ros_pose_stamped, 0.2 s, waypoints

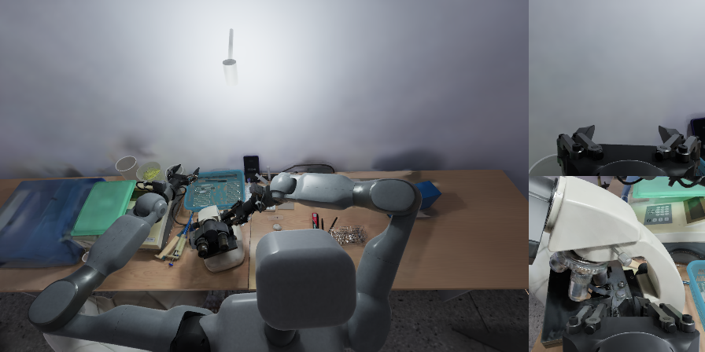R 400 175 197, -6 78 -62, 100 7 0, 31. L 656 330 265, 93 -26 -27, -28 -96 -3, 89. Camera -93 18 1068, 64 -2 -77, -7 -100 -3
right_pose: {position: {x: 0.4000, y: 0.1747, z: 0.1974}, orientation: {x: -0.613, y: -0.660, z: -0.295, w: 0.318}}
right_gripper: {position: 0.0306}
left_pose: {position: {x: 0.6557, y: 0.3296, z: 0.2650}, orientation: {x: 0.789, y: -0.119, z: 0.598, w: 0.073}}
left_gripper: {position: 0.0894}

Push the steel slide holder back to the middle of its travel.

right_pose: {position: {x: 0.3971, y: 0.1844, z: 0.1979}, orientation: {x: -0.609, y: -0.661, z: -0.299, w: 0.321}}
right_gripper: {position: 0.0293}
